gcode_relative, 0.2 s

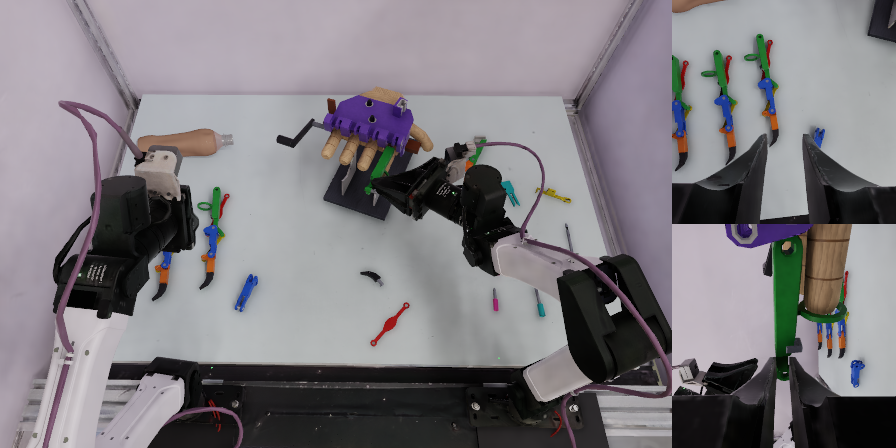R 350 -45 216, 62 78 -11, -4 -12 -99, 9. L 242 284 266, 83 -9 -55, -10 -99 1, 26. Camera -174 18 958, 51 2 -86, 2 -100 -1

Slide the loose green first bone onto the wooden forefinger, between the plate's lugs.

T1 G91 G1 X1.4 Y0.0 Z-0.1 A0.0 B0.0 C0.0 S0.0
T2 G91 G1 X0.0 Y0.0 Z0.0 A0.0 B0.0 C0.0 S26.3
